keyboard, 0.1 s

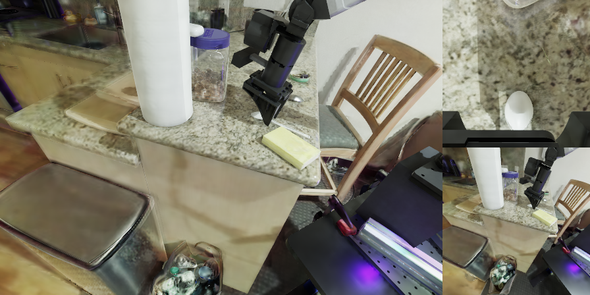R 155 313 476, -19 97 12, 58 1 82, 42. Camera 328, 4 67 74, 100 -6 0

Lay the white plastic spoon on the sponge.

> x1
